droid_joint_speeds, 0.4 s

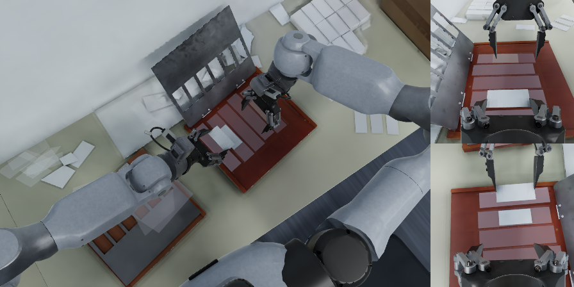R joints -148 -13 102 98 22 -9 -74, 382 -330 83, -4 34 -94, 100 9 -1, 89. L joints -23 -69 81 -102 -80 21 -5, 387 -217 80, 11 -73 -67, -99 -15 0, 74. Camera 107 -22 1222, 23 -15 -96, -55 -84 0

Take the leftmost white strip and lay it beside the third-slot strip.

[-0.02, -0.20, 0.01, 0.05, 0.05, -0.12, 0.07, 0.00, 0.00, 0.00, 0.00, 0.00, 0.00, 0.00, 0.00, 0.30]
